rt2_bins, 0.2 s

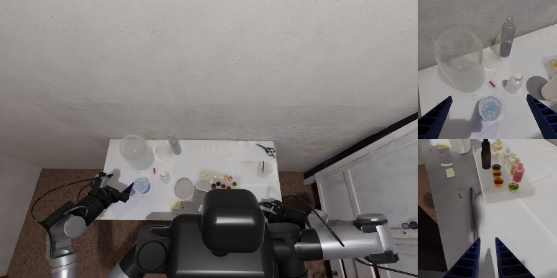R 160 -224 66, 34 76 -55, 91 -41 0, 22. L 245 418 291, 75 -31 -58, -38 -93 0, 103. Camera 47 31 1208, 40 1 -92, 1 -100 0

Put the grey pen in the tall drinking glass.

0 122 133 124 121 131 138 197 128 128 128 128 128 128 0
